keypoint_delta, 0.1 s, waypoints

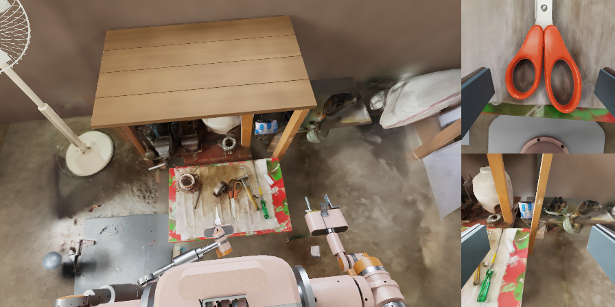R 344 1158 410, -11 34 94, 99 -3 12, 78. L -90 1483 367, -6 95 31, 99 1 15, 78. Camera 1516, -2 88 48, 100 2 0

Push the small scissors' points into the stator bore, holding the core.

R502501501500500501500500501 L476467544530487496530493550
